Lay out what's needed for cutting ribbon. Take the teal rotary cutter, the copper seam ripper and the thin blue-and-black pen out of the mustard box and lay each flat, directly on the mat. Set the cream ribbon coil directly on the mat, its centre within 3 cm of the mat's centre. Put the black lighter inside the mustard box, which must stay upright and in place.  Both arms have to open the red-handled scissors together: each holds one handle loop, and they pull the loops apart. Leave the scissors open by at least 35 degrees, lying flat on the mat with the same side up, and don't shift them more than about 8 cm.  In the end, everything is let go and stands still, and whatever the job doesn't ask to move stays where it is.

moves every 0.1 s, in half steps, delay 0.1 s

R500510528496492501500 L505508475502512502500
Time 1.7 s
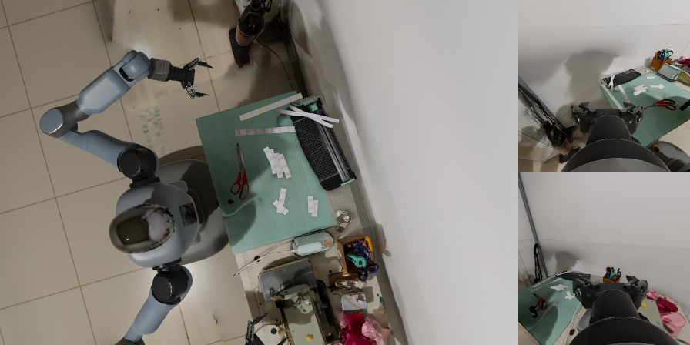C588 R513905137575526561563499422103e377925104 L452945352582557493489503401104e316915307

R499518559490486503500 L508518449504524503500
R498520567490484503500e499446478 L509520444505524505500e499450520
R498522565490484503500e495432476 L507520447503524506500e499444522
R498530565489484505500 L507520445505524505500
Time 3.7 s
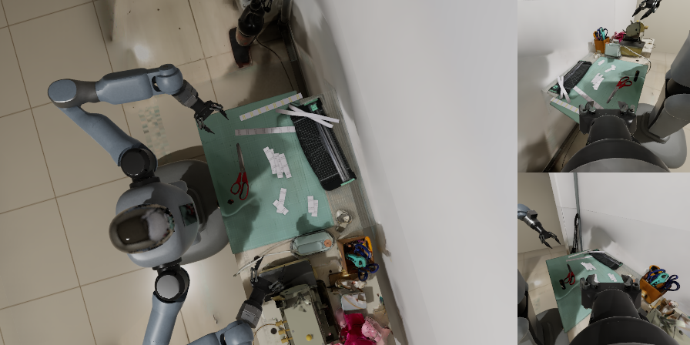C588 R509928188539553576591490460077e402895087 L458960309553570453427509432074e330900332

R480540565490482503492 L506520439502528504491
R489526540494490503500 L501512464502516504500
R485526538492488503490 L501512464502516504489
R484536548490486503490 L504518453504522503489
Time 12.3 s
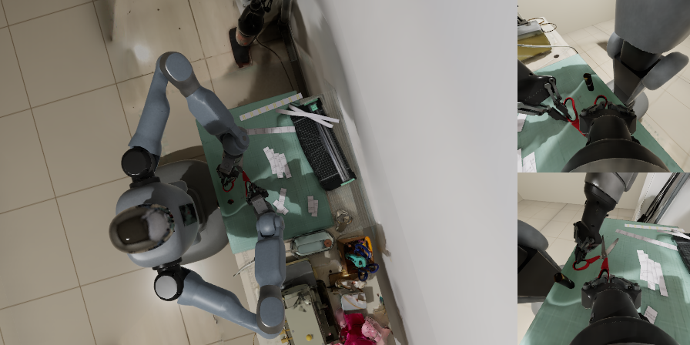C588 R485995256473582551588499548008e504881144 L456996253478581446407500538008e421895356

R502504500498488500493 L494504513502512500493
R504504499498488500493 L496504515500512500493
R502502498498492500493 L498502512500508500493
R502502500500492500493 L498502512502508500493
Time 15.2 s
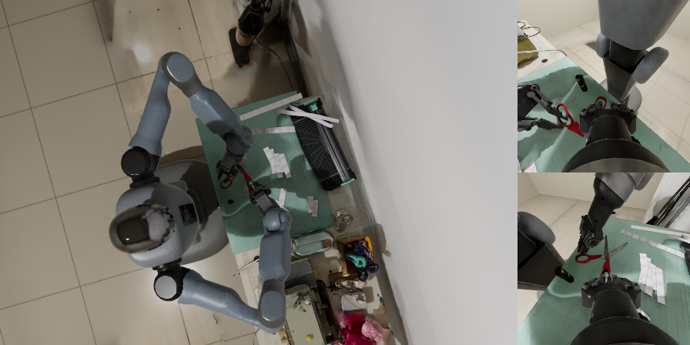C588 R486990256468583545580499560018e504875148 L454990256472582450412499548021e421892355

R544422464488482471500 L553420487496476497500
R551440457488484471500 L569450485498476498500
R549454458489486475500 L575478485498478498500
R541466461489488479500 L573492487498480498500
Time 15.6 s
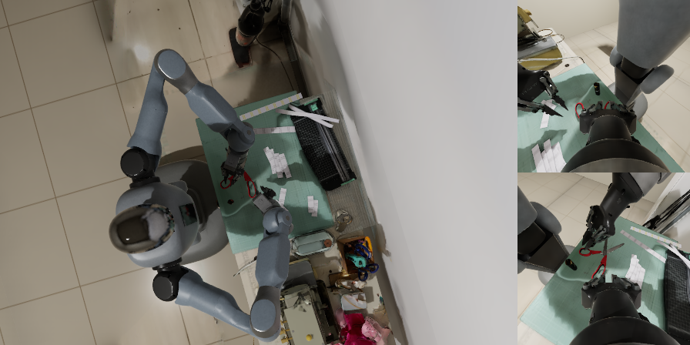C588 R495978249480592535572490569018e499862146 L466979253481580444406501534021e420889356

R544464462489488479500 L571496489498480500506
R545464458489488477500e478466483 L575500487498480500506
R546464462491488479500e477470481 L573502489498480498500
R542464462491488479505 L573502489498480498509
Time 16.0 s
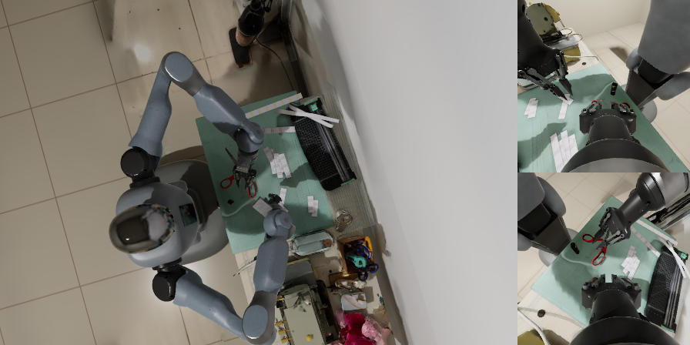C588 R504971241492596527563484576018e495854144 L480978250489579440402502521026e426889353

R545462460489488477505 L575502487498478500509
R543462460489488479500 L573502487498480500506
R543464460489488479500 L573500489498480498510
R547464458489488477500 L575500488498478498509
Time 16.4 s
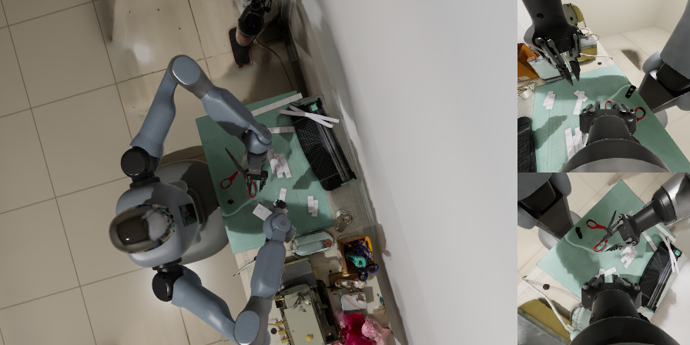C588 R513964233505598519553481583022e490848141 L494978246498578438400502507035e432891351

R543466460491488479500 L571500487498480498507
R543466460491490479500 L571502487498480500511
R545466458489488479500 L575502487496480501509
R543466460489488479500 L573502489498480498506
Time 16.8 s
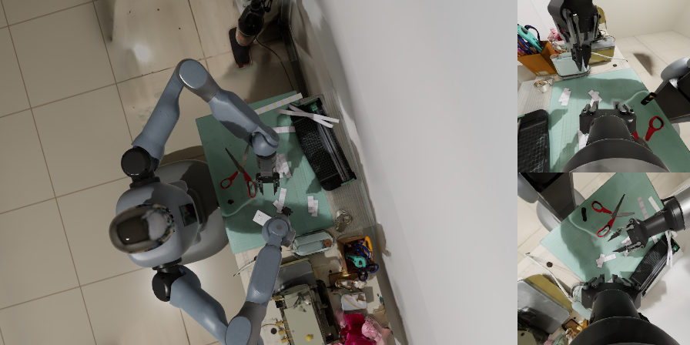C588 R523957226519597514542479588022e485843138 L507978243506577436400503493048e438893348

R545468458489490479500e479490476 L573502491498480498510
R545468456489488479500e478494472 L575500487496480501509
R541470461492488481500 L573500489498480500507
R543468460491488479505 L573500489498480500511
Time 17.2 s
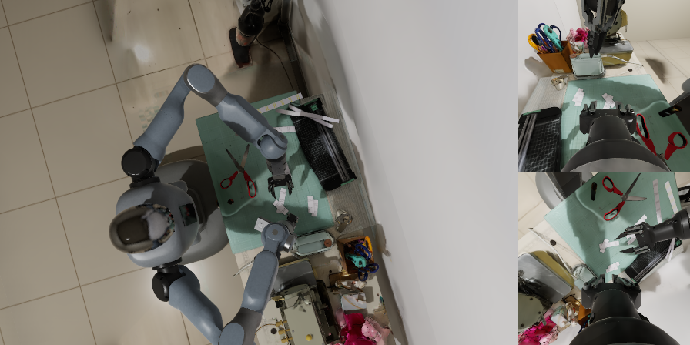C588 R532951218532594509531480593022e480840134 L522978240515576437402503479057e444896344

R545468456489488479505 L573500487498478498509
R543470458489490479500 L571502489498480498507
R543470458491490479500 L569502489496480501510e533496474
R545470458491488479500 L577500488496478501509e536492469
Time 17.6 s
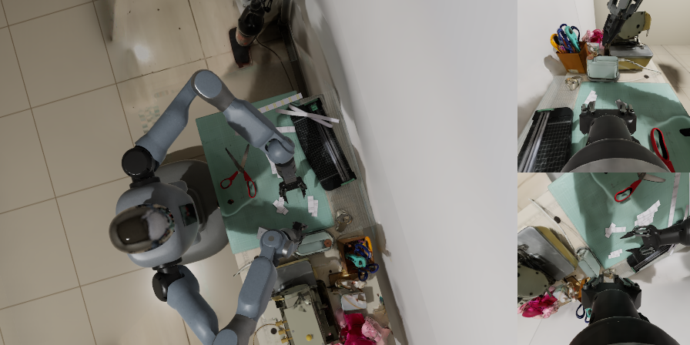C588 R542945209546589506520483597026e475838130 L535978236524574437406502466068e450898340

R543472460491488479500 L574502493500480498506
R543472460489488479500 L572502493500480498510
R543470458489488479500 L573502489498480500509
R543470460492490481500 L571500489498480500507e536492463
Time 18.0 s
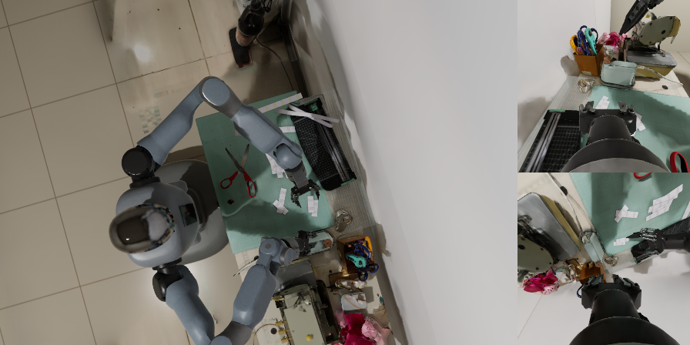C588 R551938201559581505508489599027e471838125 L549978233533573440412502453080e456897334

R545480460492488481500e486516466 L573500491498480500508e535486461
R549488458491488479500e490522467 L574500495498480498507
R543496460492490483500 L570500495498480498505
R525498477495494489500 L542504499500488500500e521492475
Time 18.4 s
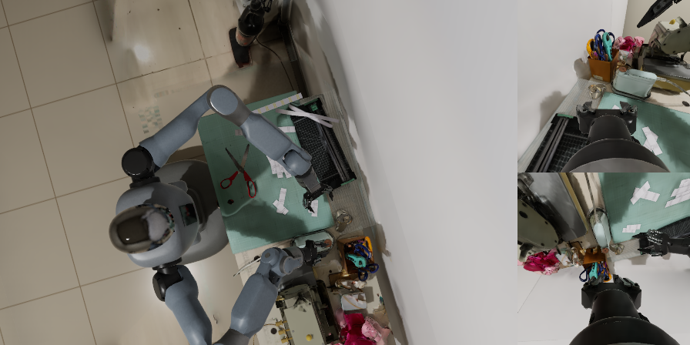C588 R561935194569572505498495600027e469841120 L563977231541572444419501441087e462897327

R524506483497496492500 L536502495500490500500e519482475
R526512483497496492500 L538500501500490500500
R526516479497498492500 L536498499500490500500
R520512485497498494500 L531500502500492498500
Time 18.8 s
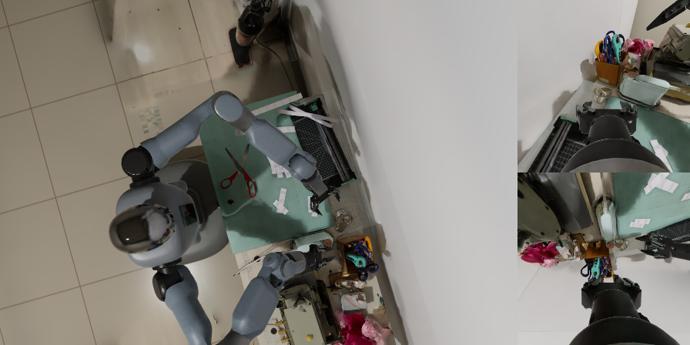C588 R566937191573568506494498600027e469842119 L569977229544572446423500437087e466896322

R515510488498498496500 L524502497498494498500
R515506488499498496500 L520502497498494500500e510486485
R513506490 L518500500e510480485
R511506491499500496500 L517498504502496500500
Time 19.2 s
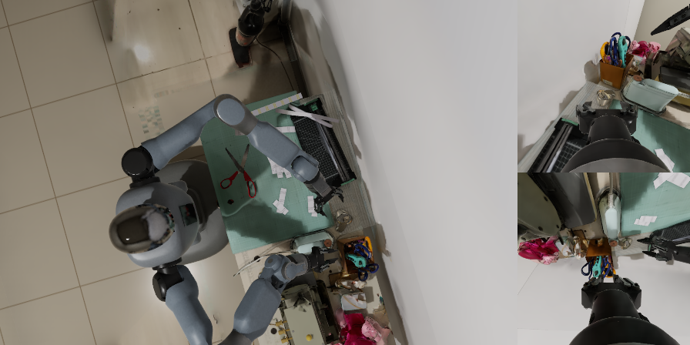C588 R568938189575566507492498600027e470843118 L572978228546571447425500434087e468896319

R509504493 L515500504
R507508493498500498500 L512502500500496500500
R509506493 L514500500
R507504493 L510502501e505490491
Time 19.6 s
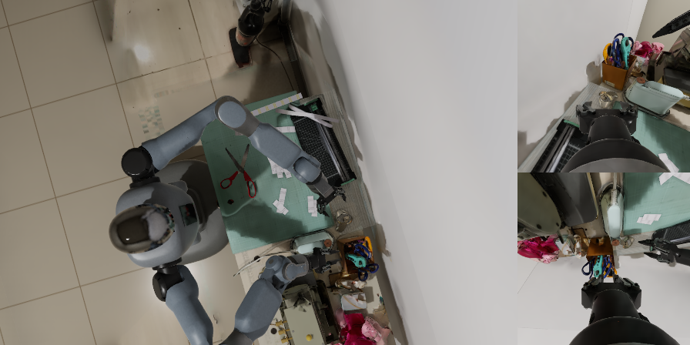C588 R570939188576565506492500600027e470844118 L575977228547571448426500433087e469894318

R503500496 L506500501e503488494
L503500506
L502498504
L502500504
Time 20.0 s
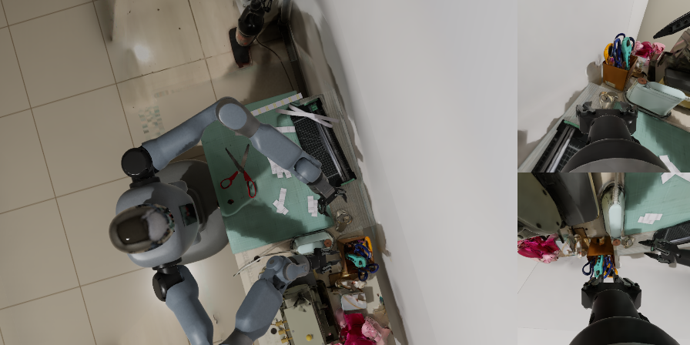C588 R570940188576565506492500600027e470844119 L575978228547571448426500432087e470895315

L502500504
hold
L514520484500500500495
L526540466500500500494
L525550461500502500495
L521548475
L523542487
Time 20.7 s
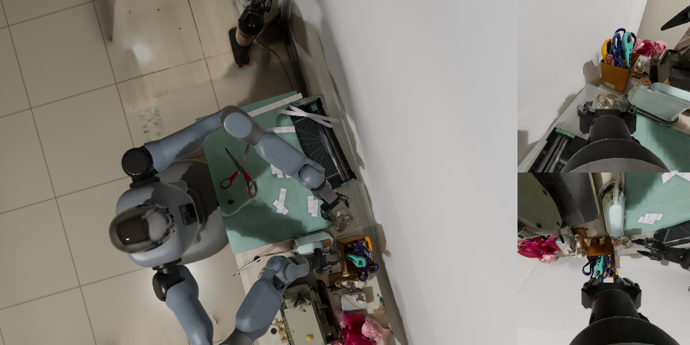C588 R570940188576565506492500600027e470844118 L580985221547570447426500433083e473899309

L514538486
L509526489
L505522495
L505522495
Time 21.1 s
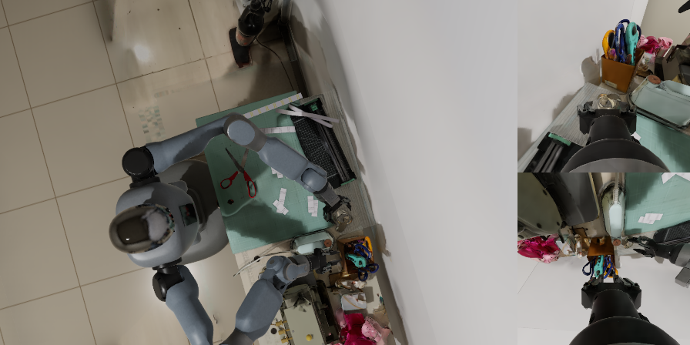C588 R570940188576565506492500600027e470844118 L582990219548570447426500433083e475903304

L501524496
L501518496
L502514498
L501512496
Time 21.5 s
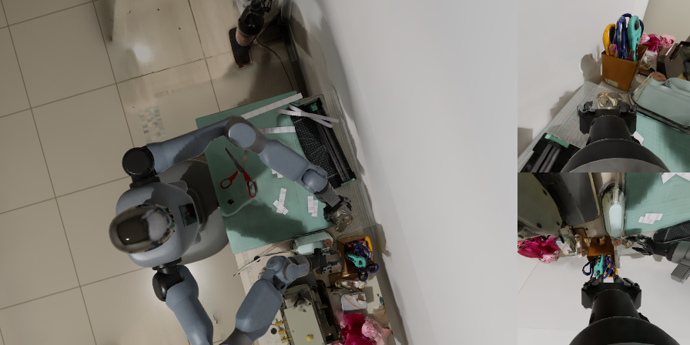C588 R570940188576565506492500600027e470844118 L583993219548570447426500433083e476905302

L499514496
L499514496
L499514496
L499510496
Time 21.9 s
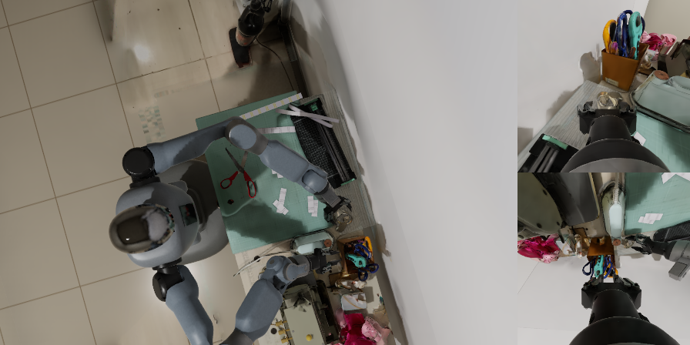C588 R570940188576565506492500600027e470844118 L583995218548571447426500433083e476906301

L498508498500500500460
L498504498500502500460
L498504498500502500463
L498504500502500502482
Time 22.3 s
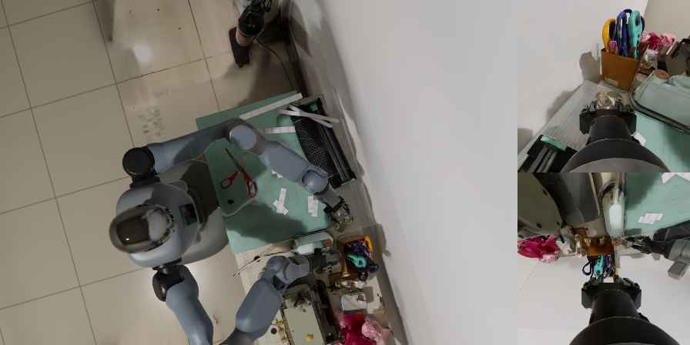C588 R570940188576565506492500600027e470844118 L583995218547570447425500433050e476906301

L498506500502500502487
L498506500500500500487
L498504500500500500487
L496504501
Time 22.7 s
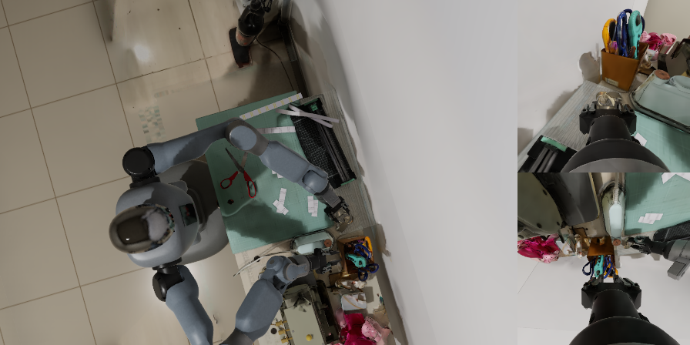C588 R570940188576565506492500600027e470844118 L584995218548570447426500433050e476906300

L496504501
L498504500
L498504500
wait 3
L493470505
L487436512
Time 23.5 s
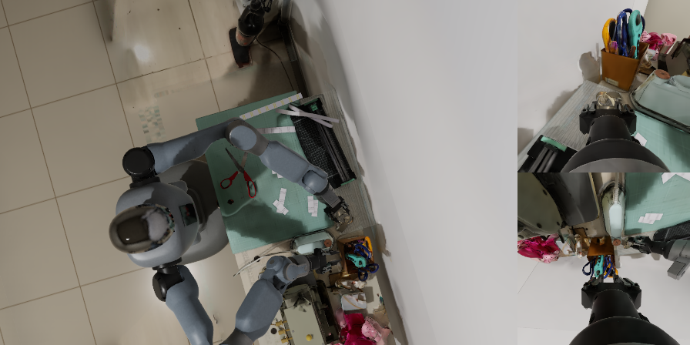C588 R570940188576565506492500600027e470844118 L582995219547571448426500433050e475904304

L467416524498490498490
L449408529498480496490
L426446521498482498490
L424470506496488499490
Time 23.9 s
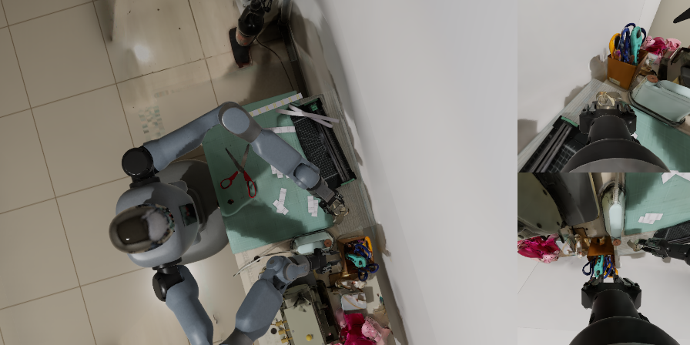C588 R570940188576565506492500600027e470844118 L574983228553572455435501424050e469898316

L429486513496486499490
L460484505498492498490e481480529
L458486503496492499490e483478524
L454482522498486496490
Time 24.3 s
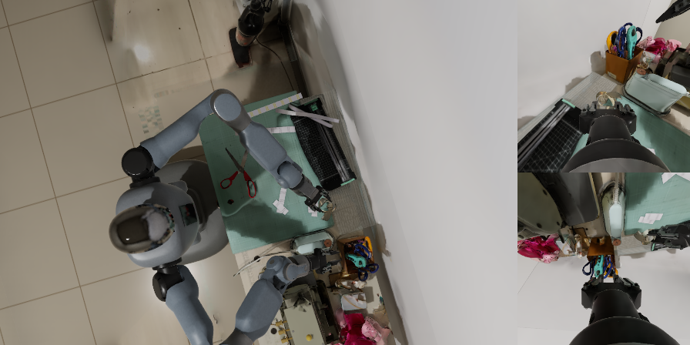C588 R570940188576565506492500600027e470844118 L563982231557572459442500419050e463896326

L438490532498484498490
L461488507498492498490
L461486507498492496490
L452486522498486496490
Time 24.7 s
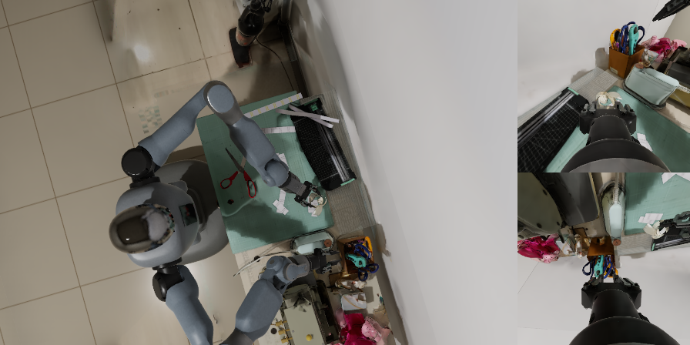C588 R570940188576565506492500600027e470844118 L554982238561572465449501414050e457895333

L437490526498484498490
L461490507498490498490
L461490509496490499490
L453488526498484498490
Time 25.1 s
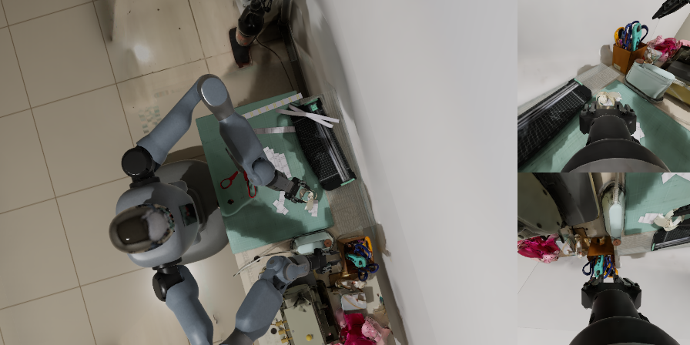C588 R570940188576565506492500600027e470844118 L544982243564571471458501409050e451896338

L437492530498484498490
L459492509496492499490
L459494513498490500490
L455488528498484498490
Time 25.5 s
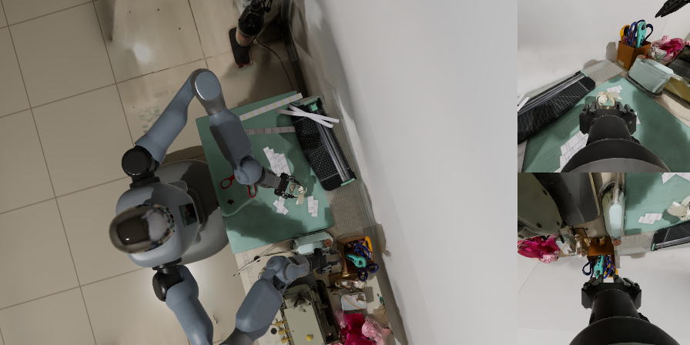C588 R570940188576565506492500600027e470844118 L534982249566572477467501406050e446897343

L439490530498482498490
L462494515498490498490
L459492511498490498490
L453490528498484498490
